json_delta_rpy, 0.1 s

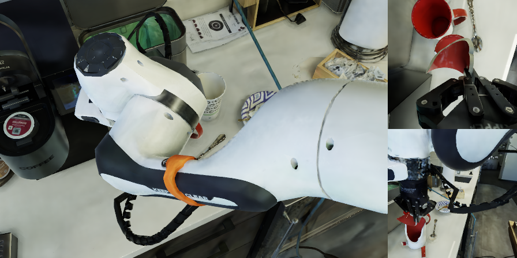R 553 261 165, 15 -15 -98, -96 -24 -11, 7. Camera 144 327 869, 49 -19 -85, -37 -93 0

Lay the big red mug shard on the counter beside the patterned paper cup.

{"arm": {"position": {"x": -0.4, "y": 0.2, "z": 0.1}, "grip": 0.00}}
